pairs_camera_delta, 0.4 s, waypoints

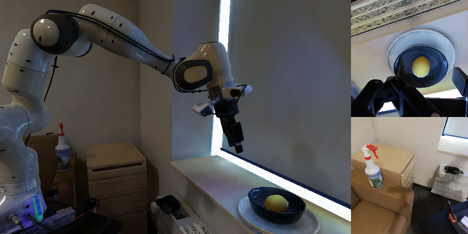R 201 103 715, 26 95 17, -6 -16 99, 70. Camera 516, 0 -99 -14

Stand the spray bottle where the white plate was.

position x=-8 y=+2 z=+0 rotation rx=+0.3 ry=+0.1 rz=-0.1 grip=-1
